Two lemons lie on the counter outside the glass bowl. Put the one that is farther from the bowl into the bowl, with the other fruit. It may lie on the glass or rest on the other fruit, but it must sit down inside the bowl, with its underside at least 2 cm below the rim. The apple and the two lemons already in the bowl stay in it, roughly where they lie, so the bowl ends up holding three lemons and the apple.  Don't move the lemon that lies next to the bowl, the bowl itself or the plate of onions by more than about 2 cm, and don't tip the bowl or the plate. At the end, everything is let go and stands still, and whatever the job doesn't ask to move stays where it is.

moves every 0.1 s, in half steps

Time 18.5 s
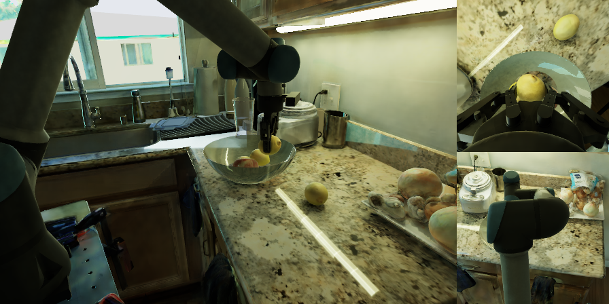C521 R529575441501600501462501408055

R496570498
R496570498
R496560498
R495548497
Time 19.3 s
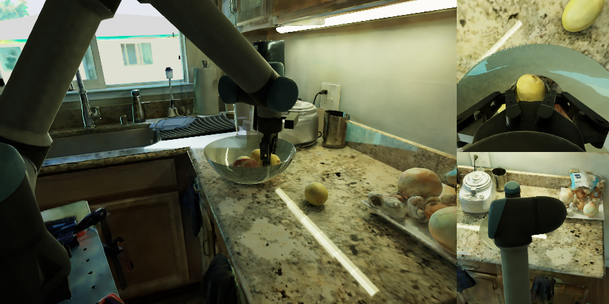C521 R529589441501600501462501408055

R496504498
R496504498
R496504498
R496504498
hold
R498500499499500502520
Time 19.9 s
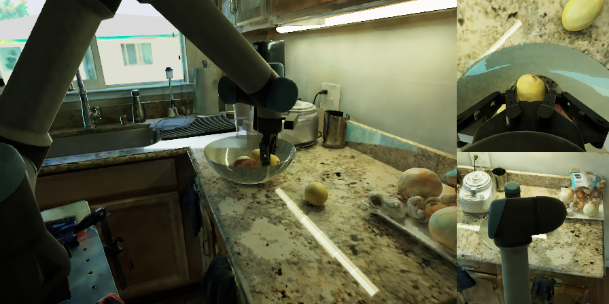C521 R528589441500600500462500408055

R498498499499500502520
R500492500500500500520
R502486501500500500515
R502452501
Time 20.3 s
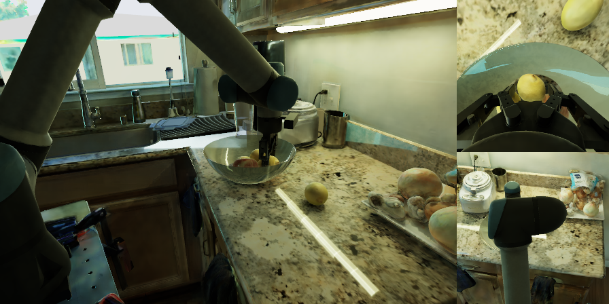C521 R528588441499600500462500408075

R502422501
R489380490
R477360478
R465376466501500498510
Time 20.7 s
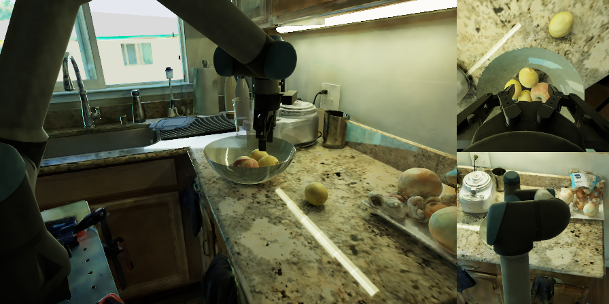C521 R525569439499600500462499408075

R461408460501500498510
R473456472501500498510
R489476486
R504494497
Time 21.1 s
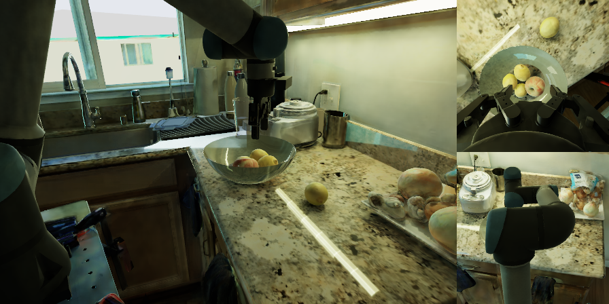C521 R520561435499600500462500408085

R502494496
R502494496
R501496498
hold
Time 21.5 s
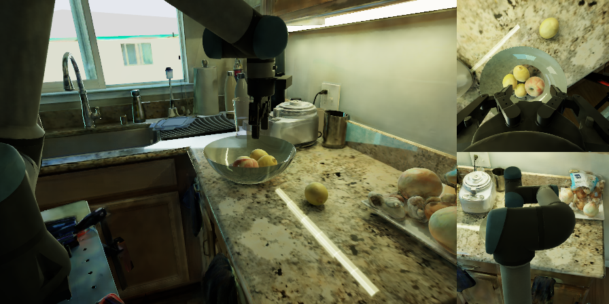C521 R521560434500600500462500408085

hold
hold
hold
hold
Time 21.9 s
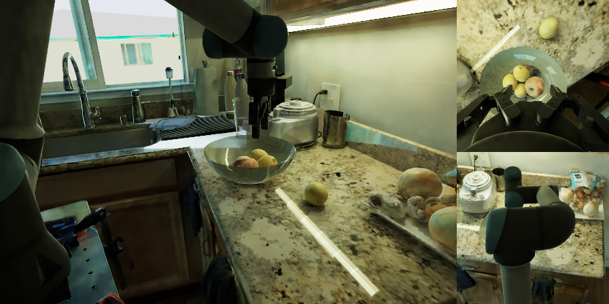C521 R521560434500600500462500408085

hold
hold
hold
hold
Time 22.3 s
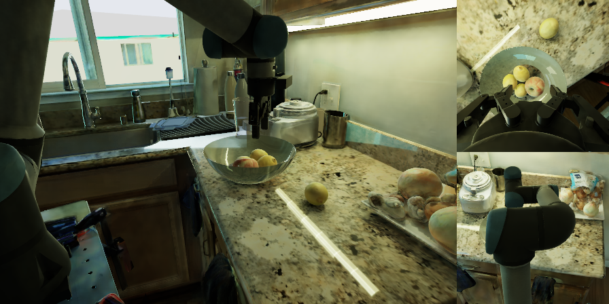C521 R521560434500600500462500408085

hold
hold
hold
hold
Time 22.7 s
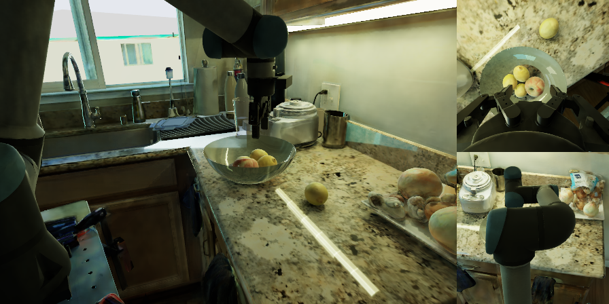C521 R521560434500600500462500408085

done
